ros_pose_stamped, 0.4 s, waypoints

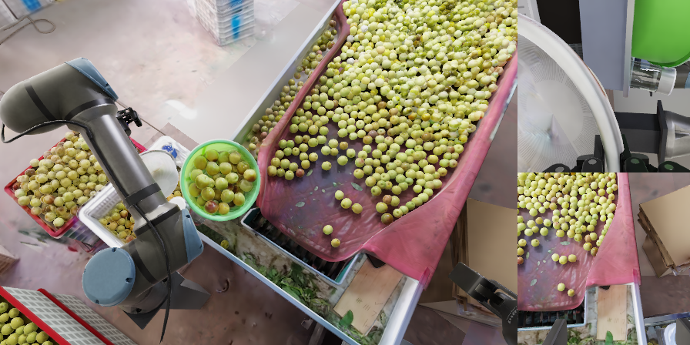R 375 -298 578, 47 2 -88, 2 -100 -1, 88. L 269 614 70, -25 -94 -22, -5 -21 98, 13. Camera 146 -44 1049, 33 26 -91, 62 -79 0
right_pose: {position: {x: 0.3750, y: -0.2985, z: 0.5782}, orientation: {x: -0.970, y: -0.007, z: -0.241, w: 0.009}}
right_gripper: {position: 0.0876}
left_pose: {position: {x: 0.2692, y: 0.6142, z: 0.0699}, orientation: {x: 0.774, y: -0.098, z: -0.081, w: 0.620}}
left_gripper: {position: 0.0129}

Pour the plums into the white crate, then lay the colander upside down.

left_pose: {position: {x: 0.2819, y: 0.6374, z: 0.0790}, orientation: {x: 0.722, y: -0.089, z: -0.085, w: 0.681}}
left_gripper: {position: 0.0000}
